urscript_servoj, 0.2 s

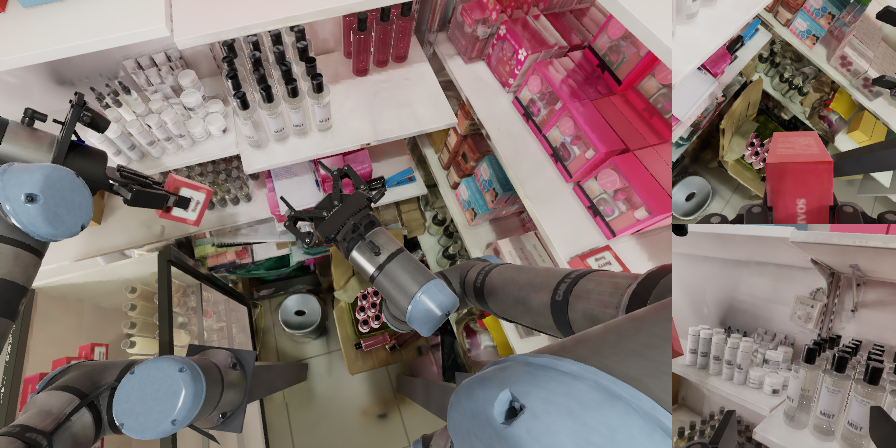R joints 114 -75 144 -246 -68 -13, 364 115 473, 69 72 -6, 72 -67 20, 88. L joints 98 -118 123 -99 -127 39, 306 319 485, 15 -59 -79, -57 -70 42, 32. Camera 77 2 937, 41 8 -91, 10 -99 -5
servoj([1.9921, -1.3063, 2.5165, -4.2879, -1.1792, -0.2300]) # right
rq_move(0) # right
servoj([1.7142, -2.0631, 2.1476, -1.7303, -2.2230, 0.6749]) # left
rq_move(161) # left

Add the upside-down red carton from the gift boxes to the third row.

servoj([1.9338, -1.7612, 2.6194, -3.6707, -1.4578, -0.0240]) # right
rq_move(1) # right
servoj([1.9719, -2.1629, 2.2428, -1.5713, -2.1473, 0.8118]) # left
rq_move(255) # left
